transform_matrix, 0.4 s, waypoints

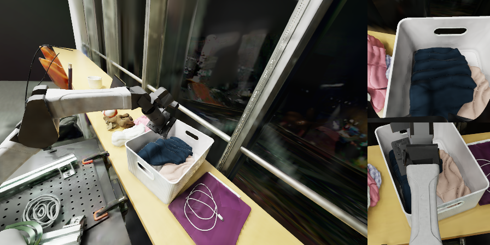R 569 42 184, 63 25 -74, 36 -93 -2, 57. Camera 300 -398 566, 59 65 -49, 80 -56 21
matrix: 0.692 0.359 0.626 0.569 0.255 -0.933 0.253 0.042 0.676 -0.016 -0.737 0.184; gripper: 0.057

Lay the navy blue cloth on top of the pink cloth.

matrix: 0.695 0.375 0.613 0.584 0.277 -0.927 0.254 0.014 0.664 -0.007 -0.748 0.152; gripper: 0.058
